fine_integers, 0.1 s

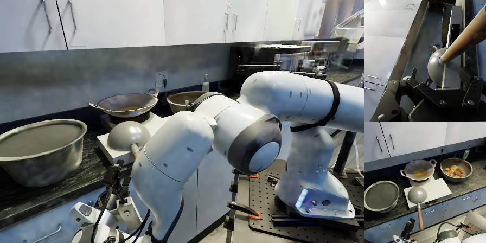R 584 134 79, 14 -95 26, -1 -27 -96, 88. Camera 226 611 505, 27 -87 -40, -96 -29 -1
58449,13431,7884,-1768,18543,-24375,8760

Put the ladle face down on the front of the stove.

done
